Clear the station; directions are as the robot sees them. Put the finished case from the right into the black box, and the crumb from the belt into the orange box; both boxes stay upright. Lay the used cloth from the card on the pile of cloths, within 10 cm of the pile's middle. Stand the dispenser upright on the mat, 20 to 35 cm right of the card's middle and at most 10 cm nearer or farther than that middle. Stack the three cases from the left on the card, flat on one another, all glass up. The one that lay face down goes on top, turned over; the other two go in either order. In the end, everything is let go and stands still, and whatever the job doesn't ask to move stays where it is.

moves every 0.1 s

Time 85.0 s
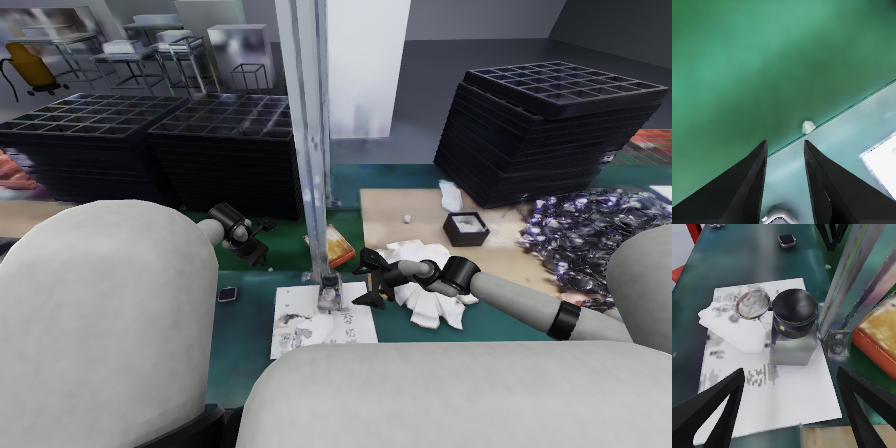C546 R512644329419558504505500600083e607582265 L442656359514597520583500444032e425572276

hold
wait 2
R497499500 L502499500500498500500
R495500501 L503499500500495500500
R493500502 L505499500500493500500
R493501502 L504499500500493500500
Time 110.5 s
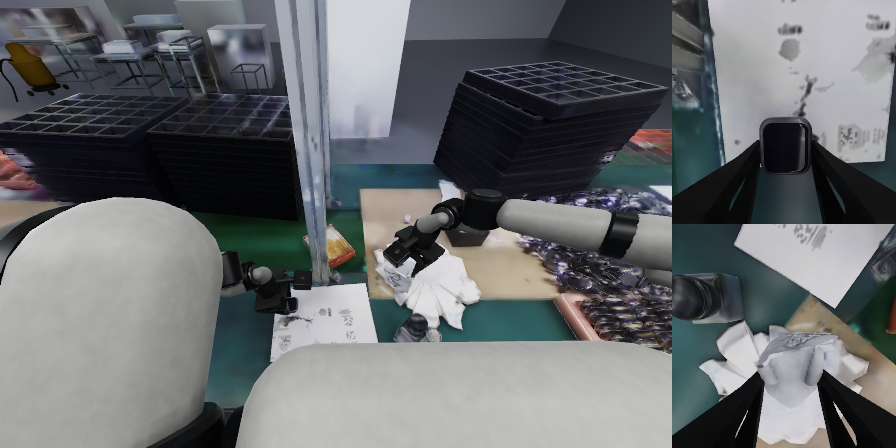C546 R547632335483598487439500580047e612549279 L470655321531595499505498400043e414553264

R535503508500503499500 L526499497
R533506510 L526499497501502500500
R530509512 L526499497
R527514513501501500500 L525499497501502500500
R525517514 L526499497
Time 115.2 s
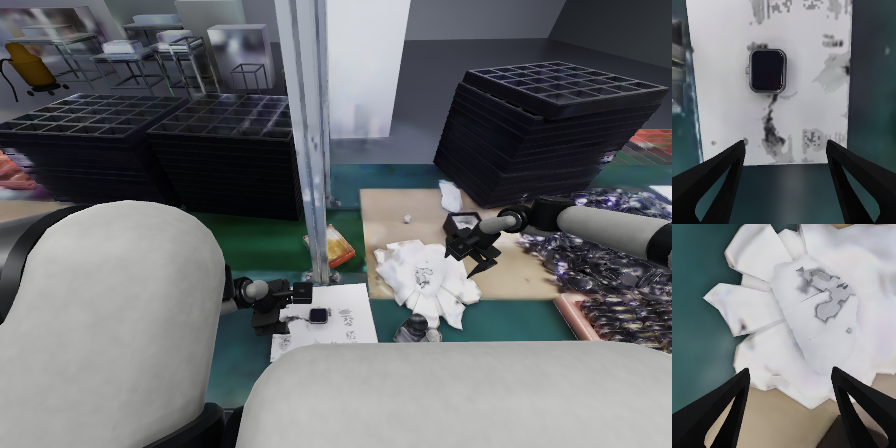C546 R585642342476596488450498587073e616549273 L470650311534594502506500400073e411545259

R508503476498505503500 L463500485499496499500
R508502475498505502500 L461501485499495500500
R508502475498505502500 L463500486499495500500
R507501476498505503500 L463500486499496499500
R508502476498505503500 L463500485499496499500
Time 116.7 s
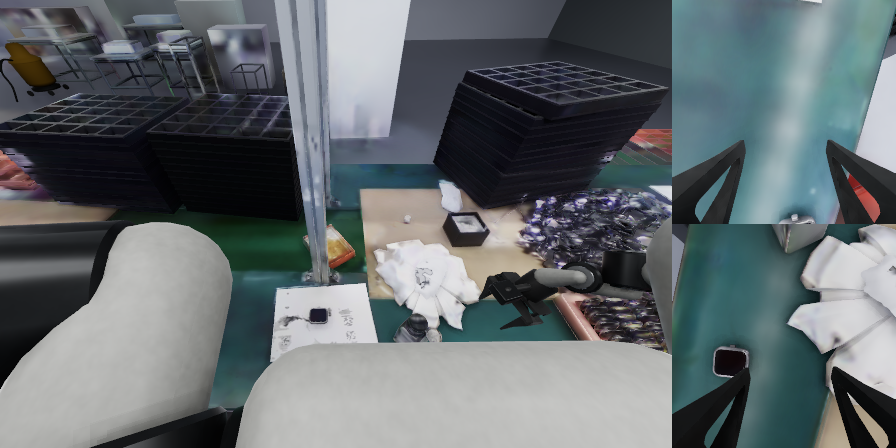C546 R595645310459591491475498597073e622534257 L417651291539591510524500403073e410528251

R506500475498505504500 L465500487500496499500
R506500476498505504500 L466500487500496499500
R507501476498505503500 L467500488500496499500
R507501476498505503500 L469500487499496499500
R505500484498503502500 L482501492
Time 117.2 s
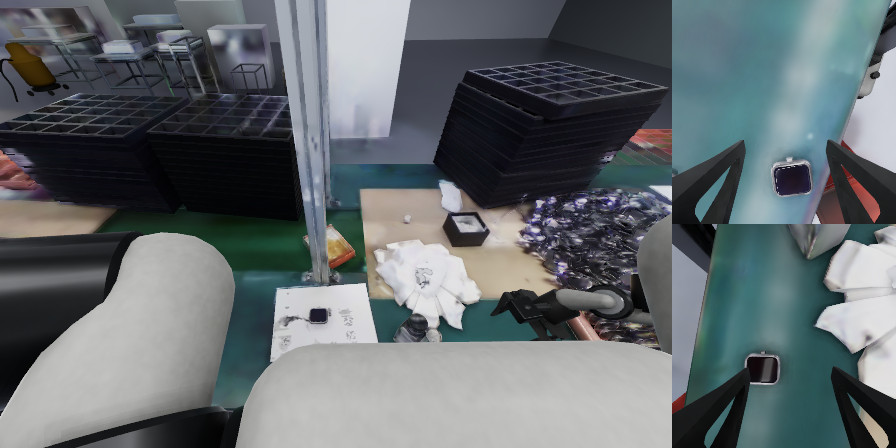C546 R598645300453588492483499598073e622531254 L399651285538591514531501405073e410531252

R504504489498502501500 L487501492499499498500
R503505491499502501500 L488500494500499497500
R503507489499502501500 L482501491499498499500
R501505490499502502500 L488501493
R501505494 L493501496499498498500
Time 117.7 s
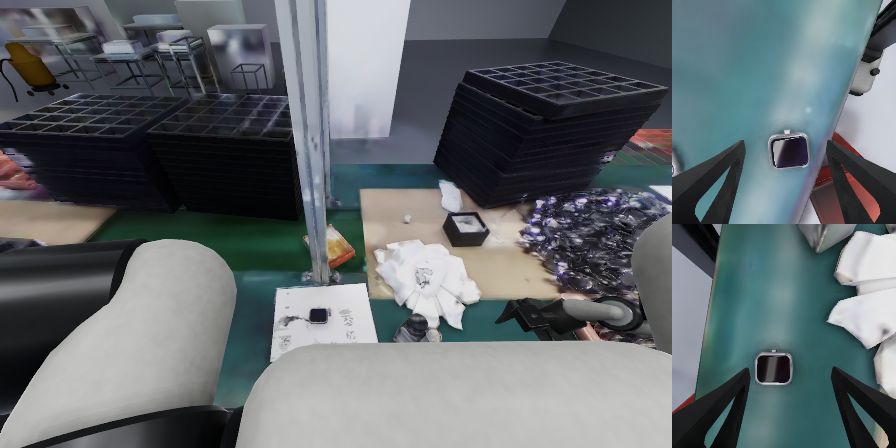C546 R599648297451587493485500599073e622532254 L392651283540590515533501406073e409535252

R500505496 L494501496
R499504498 L494501495
R498504499 L495500496
R500504499 L496500497
R500504498 L495500497499499499500
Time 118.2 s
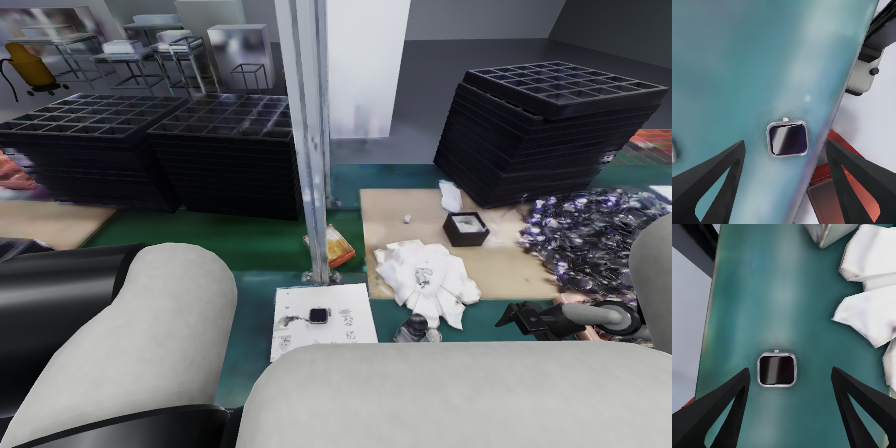C546 R600650296451587493486500599073e622533255 L388651281540590515534501406073e409538252

R499503499 L496500497
L498500498
hold
L502500500
L502500500
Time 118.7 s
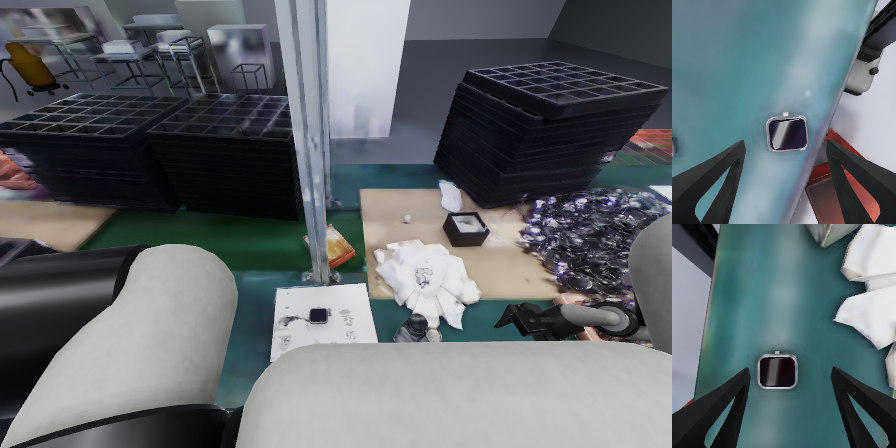C546 R599650296451587493486500599073e622534255 L387651281540590515534500406073e409539252

L502499500
hold
hold
hold
R503506493 L503505500500495500500
R505512486500500499500 L505510500500490500500
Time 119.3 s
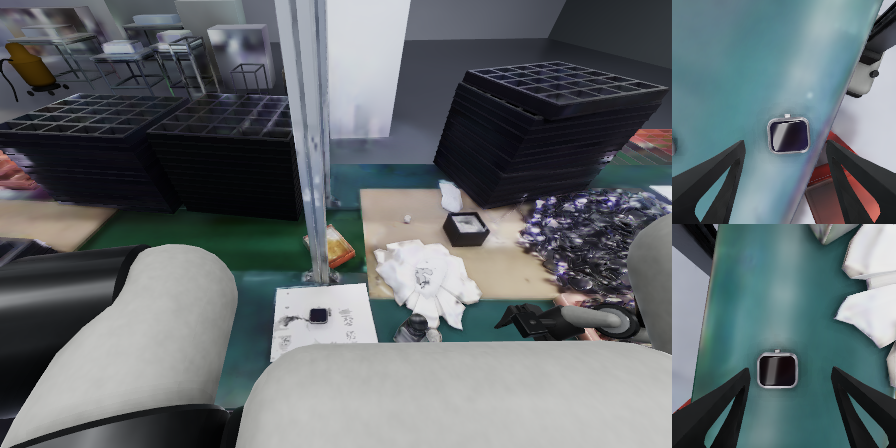C546 R600652295451587493486500599073e622535255 L388652281540590517538500408073e409539252

R504510487 L505509498500493499500
R500511494 L503510499
R500513498 L500512500
R499514497 L500512500500499501500
R498509499 L501509499
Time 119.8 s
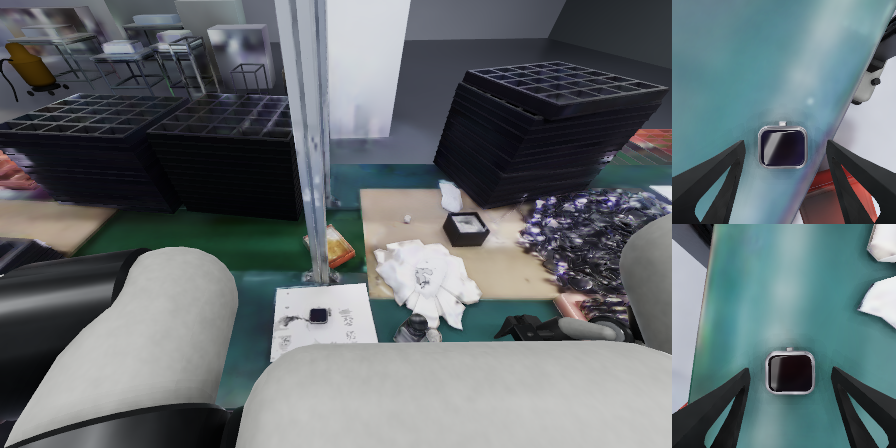C546 R601658292452587493486501599073e622539256 L390658280541590518542498409073e409543252

R499507500 L499507500
R499507500 L497506501
R500507500 L497507500
R499506499 L499507499
R499506500 L499507499
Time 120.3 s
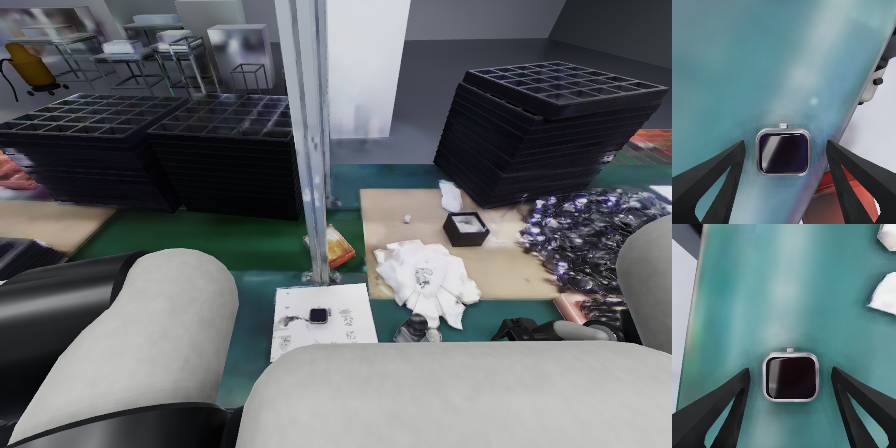C546 R601662292452587493486501599073e622543257 L390661281541590518543499410073e409546252

R499505500 L498505499
R499502500500500500460 L498503499500500501460
R500500500500500500460 L499501499500500500460
R500499500500500500460 L499500499500500500460
R500499500500500500460 L499500500500499501460
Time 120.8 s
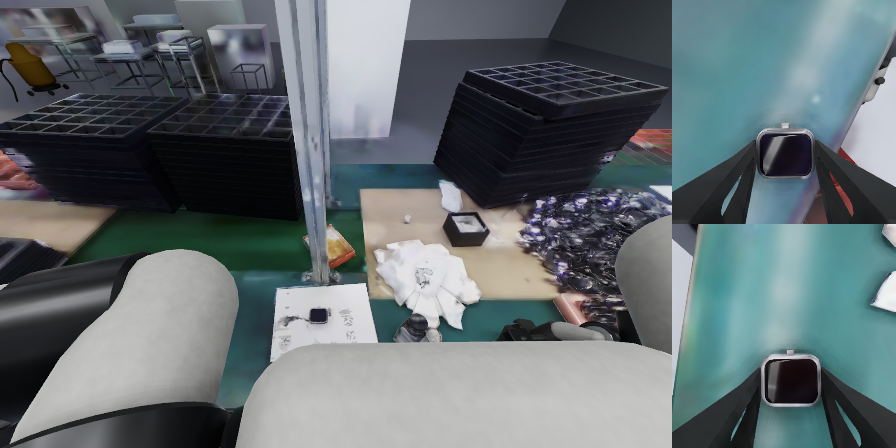C546 R601663292451587493486501599050e622544257 L389662280540590518543499410050e409547252

R500499500500500500460 L499500500500499501460
R500499500500500500460 L499499500500500501460
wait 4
R499486500 L499488499
R499473500 L499478499
R500462503500501500490 L501470502
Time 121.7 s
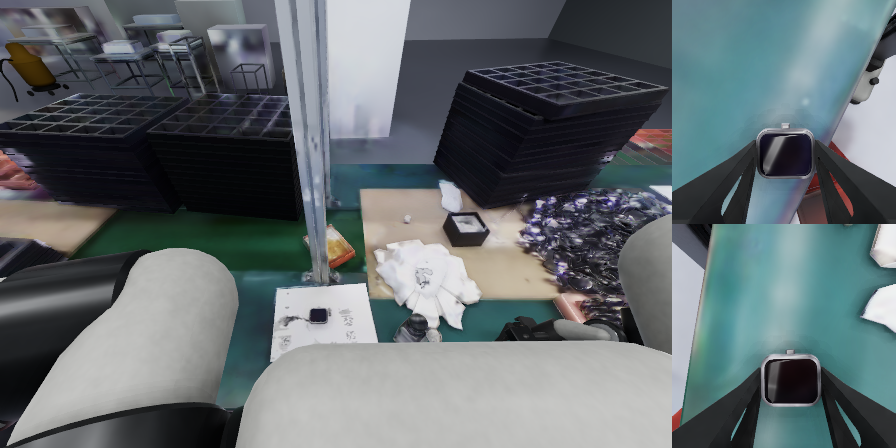C546 R599658292450587493486500599050e622540256 L391659279541590517542498409050e409543251

R505460506500503499490 L501466508
R504467515500507499490 L514476512501502500490
R504473524499511499490 L523485515501504500490
R504482531499514500490 L532493516501505500490
R504489535500515500490 L533496515501505500490
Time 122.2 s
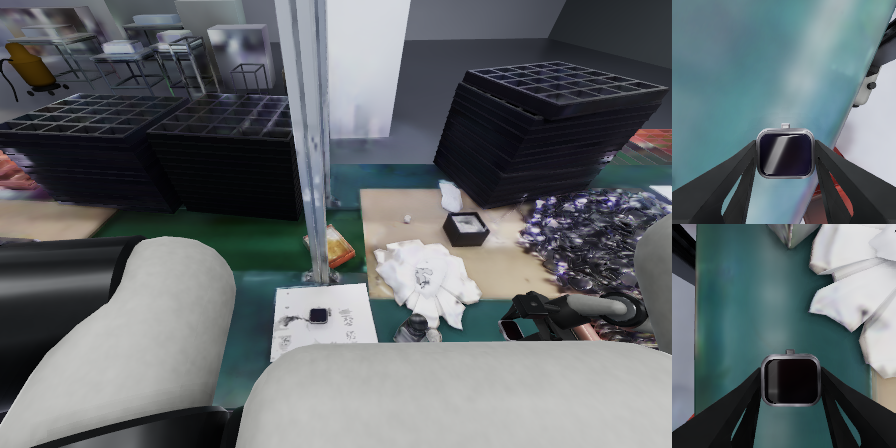C546 R602646303451587501503501600050e622530254 L401652285541590516538499408050e410532251

R505493537500515500490 L531496515501505500490
R503493538500515501490 L530496516501505500490
R504493538500516500490 L531497515500505500490
R504493538500516500490 L532497515500505500490
R504492538501515500490 L534497515501505499490
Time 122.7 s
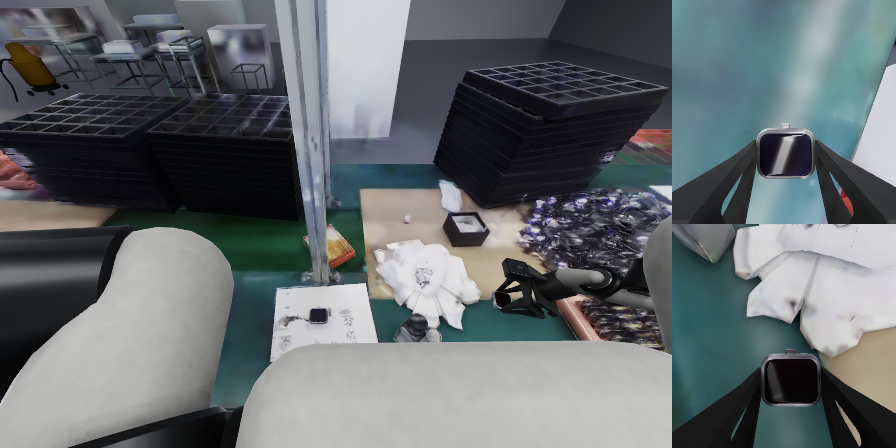C546 R604644321453587515531501595050e622533257 L416651292541590512531499405050e410529251

R503492538501515501490 L534497515501506499490
R504493538500516501490 L535498514500506499490
R504493539500516500490 L535498515500505499490
R503492540501516500490 L535498515500505499490
R502491540501516501490 L536498515500506499490
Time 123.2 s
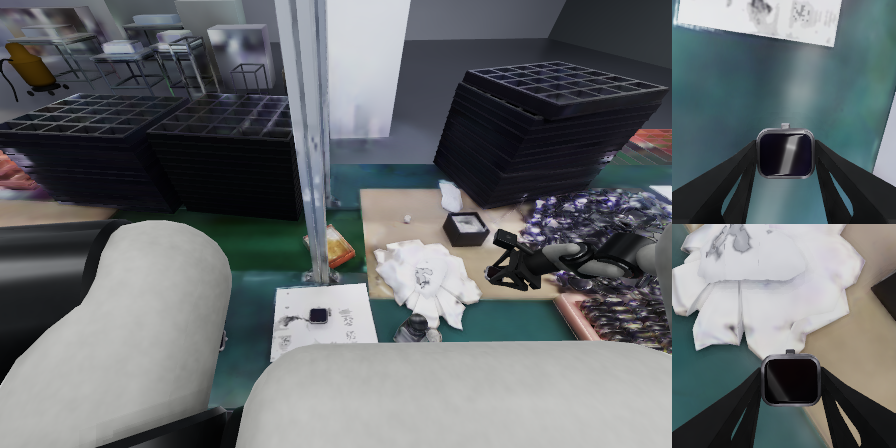C546 R607642339459587527556501583050e621537261 L432652299542590509523499403050e410531252

R503492539501515501490 L536497516500506499490
R503492539501515500490 L536497516500506499490
R502492539501516500490 L536498515500506499490
R501492539501516501490 L536498515500506499490
R502492539501515501490 L536497515500506498490
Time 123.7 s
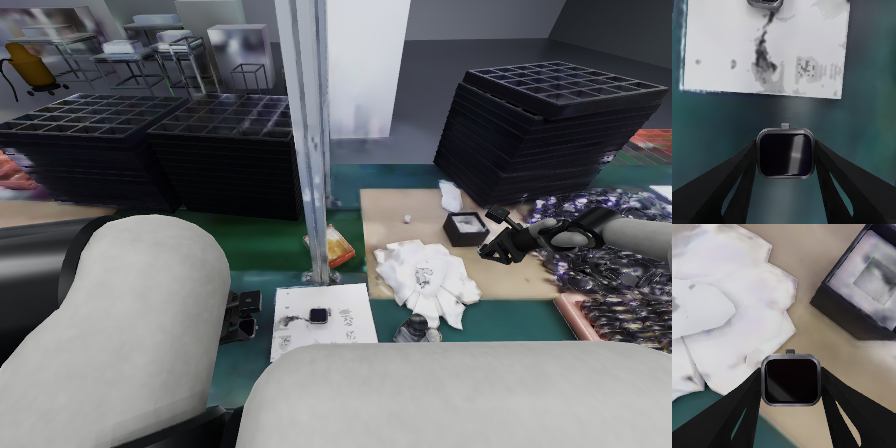C546 R610640358469587538577500564050e619544269 L449652306542590505515499401050e410536254

R502492538500515501490 L536497516501506498490
R501492538500516501490e490519518 L536497515500506499490
R499492538501515501490e489519519 L536497514500506499490
R497497522501508502490 L524496510500504499490
R497502514499507502490 L520497508500503499490
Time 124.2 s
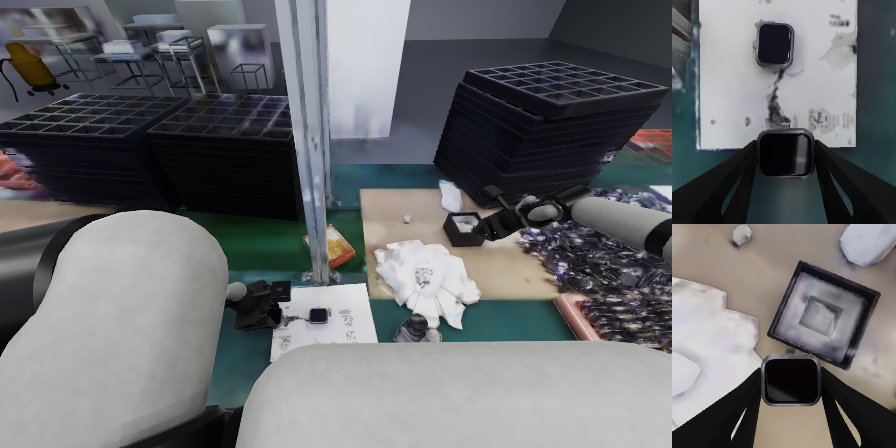C546 R612638374478587544589499545050e614552277 L463652313543590503508499400050e410544257

R500497518499509501490 L518498508500504500490
R500494522500509501490 L522497509500504499490
R495492520501506501490 L519496507500503498490
R498493515501505500490 L513496506
R500495511500504500490 L510497505500503500490
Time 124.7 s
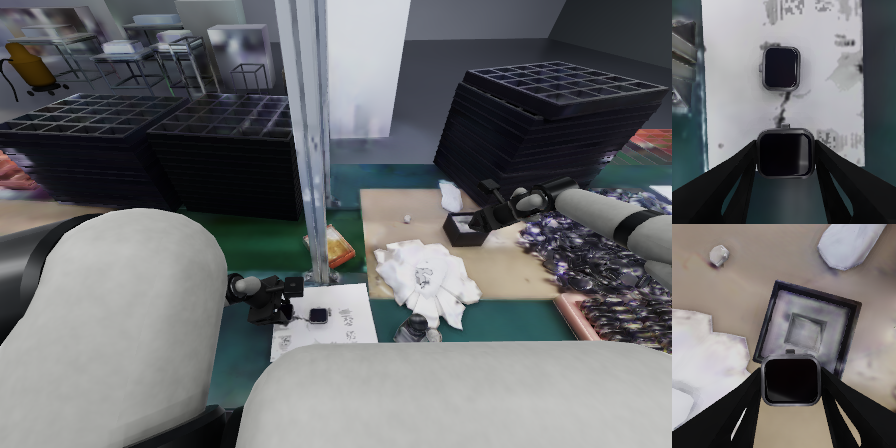C546 R612638381484587546594500533050e610555283 L469653316543590501505499400050e411549259

R501494510500503500490 L510497504
R500494510501503500490 L510496504
R500494510501503500490 L509496503
R500495509500503500490 L509497503500502499490
R500494509500503500490 L509497503
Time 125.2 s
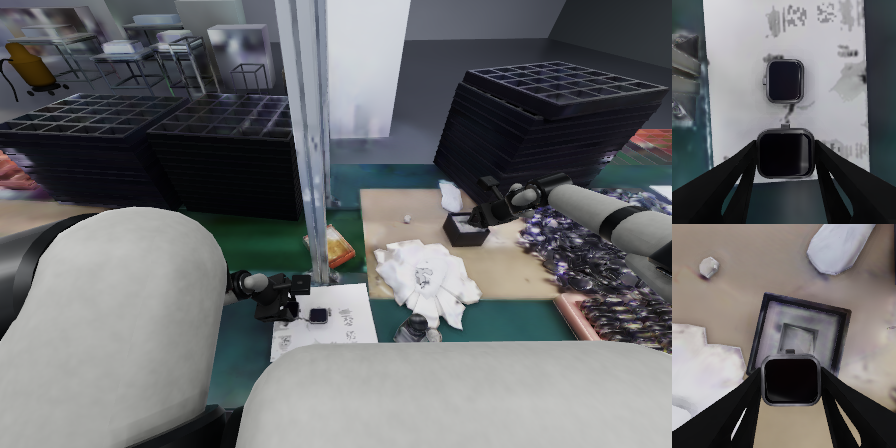C546 R613638384486587547596500527050e607557286 L473652317544590500503499400050e412551260

R499494507 L506497502
R499494504 L502497501
R501495502 L500497501
R501495502 L500497501
R501495502 L500497501
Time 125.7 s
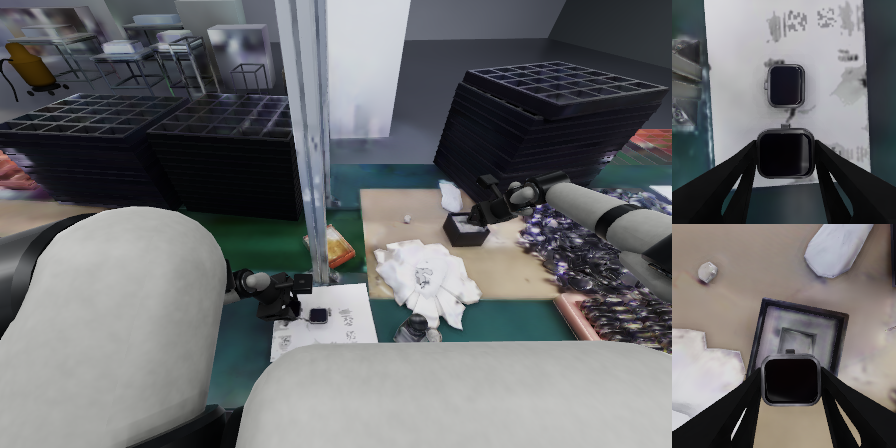C546 R613637385487587547596500526050e606557287 L474652318544590500502499400050e412552261

R500495502 L501498500
R500496501
R500498500
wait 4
R500504507 L513500500
R501509514 L525501500500501500490
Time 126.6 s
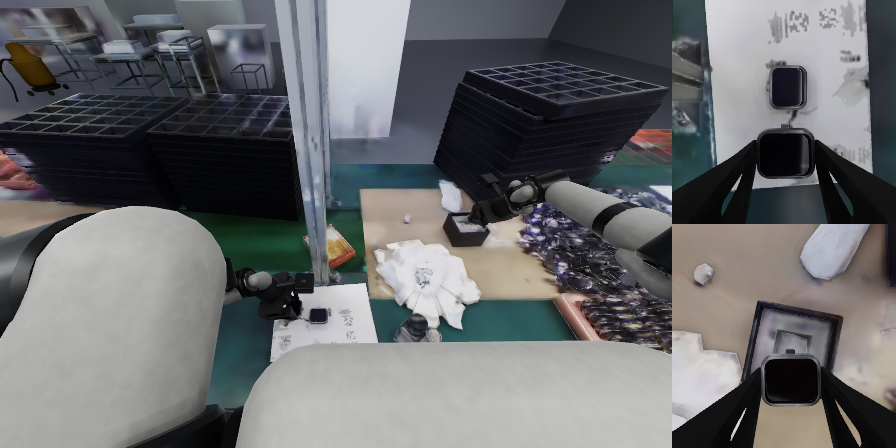C546 R615638387488587547597499525050e604557288 L476652318543590500502499400050e413553261

R497511515 L533500499
R492510513 L530501497
R493507511 L522502498
R496504506 L513501499
R496505504 L510503498
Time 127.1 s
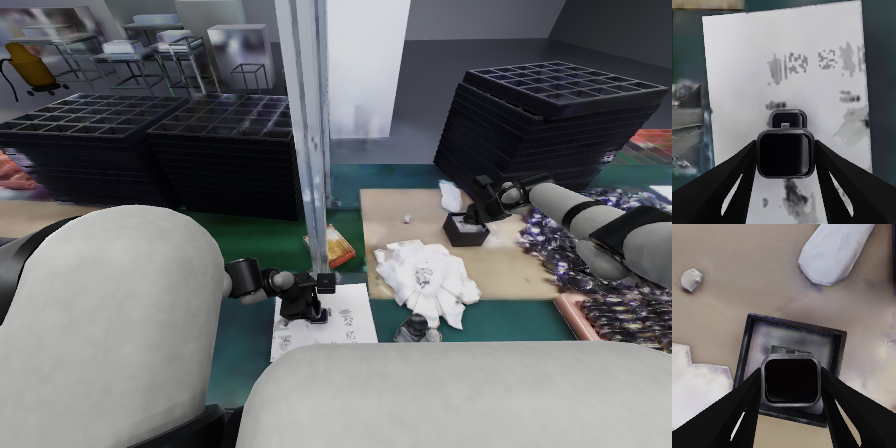C546 R614642392488587547597500526050e596559295 L487653318544590500501500400050e415560264

R498507504 L509505498
R499508502 L510505498
R496506502 L507505498
R495504502 L501507498
R497505501 L499509498
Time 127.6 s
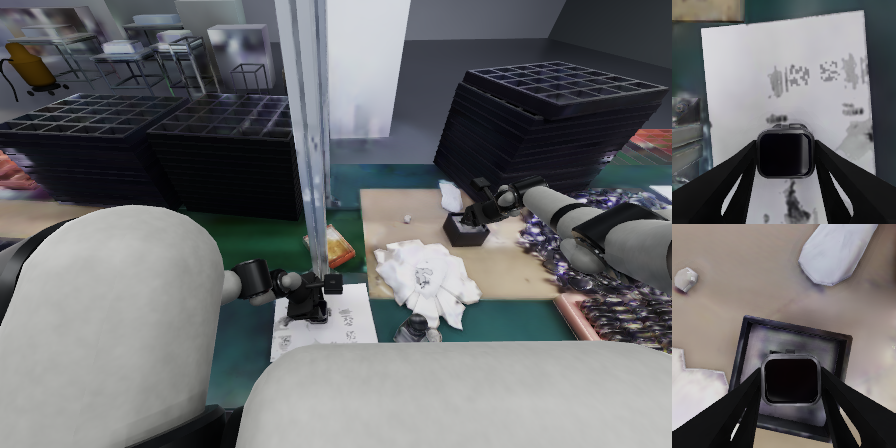C546 R614645393488587548597499526050e593560297 L491654319544590500500500400050e417563265

R498506500 L499510498
R498509499 L500509498
R497506499 L500506498
R496506498 L500503498
R497504498 L500502499
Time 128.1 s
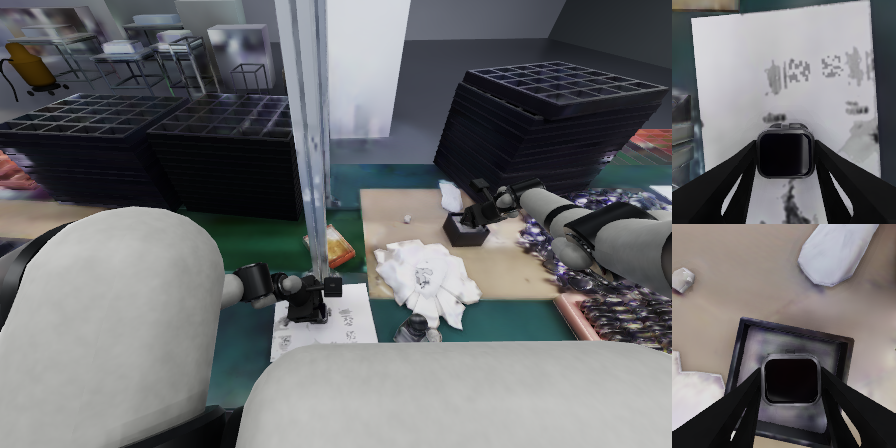C546 R614646393488587548597499526050e591561298 L491657318544590500501499400050e417564265

R498503498 L500502498
R498503498 L500502498
R498503498 L499501499
R499502498
hold
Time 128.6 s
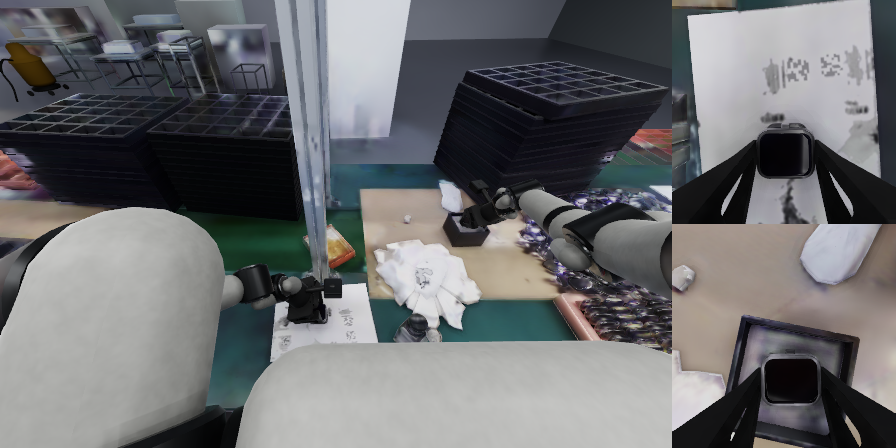C546 R614647393487587548597500526050e591561298 L491658318544590499501499400050e417565265

hold
hold
hold
R500499500500500500515 L500499500500501500518
R500499500501500500515 L500499499500501500518
R500499500501500500514 L500499499500500500517
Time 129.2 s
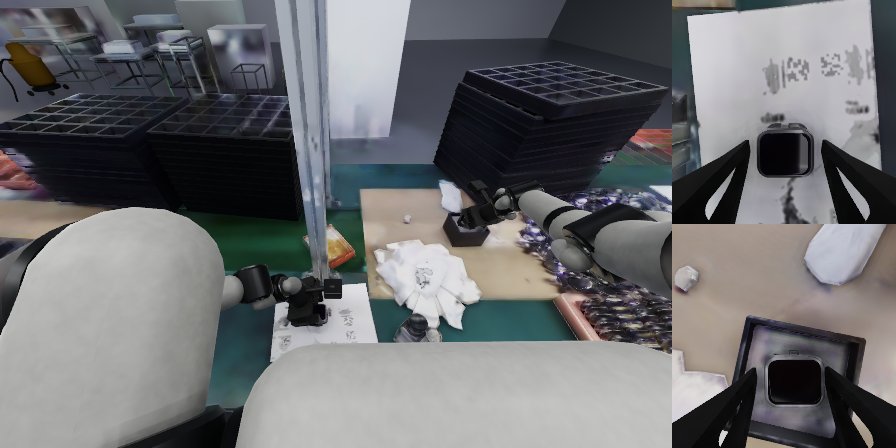C546 R613647393486587548596501526062e591561298 L491658318544590499500499400065e417565265

R502499500
R503498500
R501498500
hold
R500496500 L500493500
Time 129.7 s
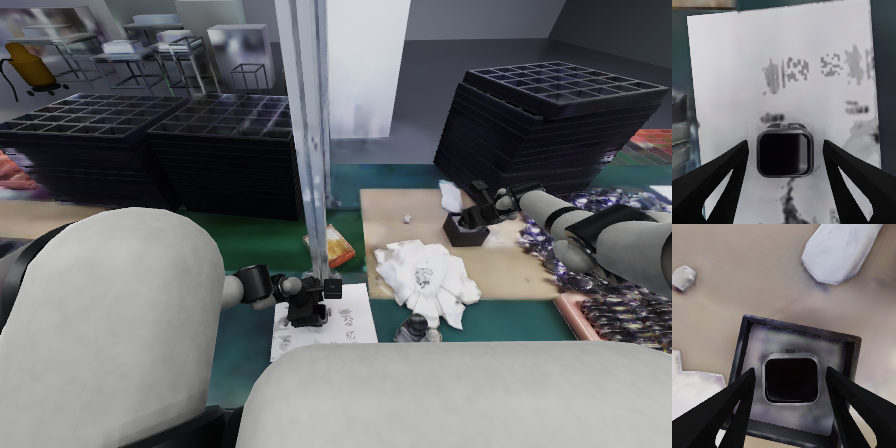C546 R614647393487587548597500526064e592561298 L491658318544590499500499400067e417564265

R499494500 L500487500
R500492501 L500481500
R502491500 L498479501
R501485501 L495476501500500501507
R501480502 L492475500499499501507
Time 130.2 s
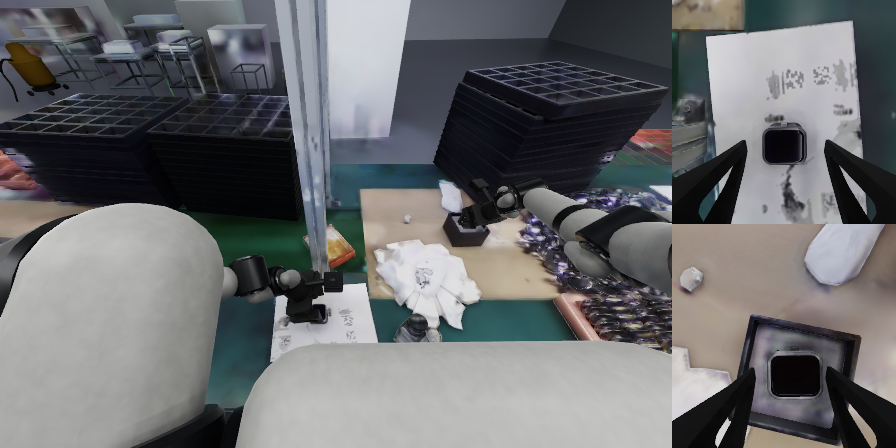C546 R613644392486587548596501526064e595560295 L491649318544590500501499400071e415559264

R502470502 L482483501499497501500
R502463500500499500500 L474492501500495501500
R495464493502496501508 L469499501500494502500
R489469486504493502508 L470500501500494502500
R484480477504491503505 L472500501500494501500
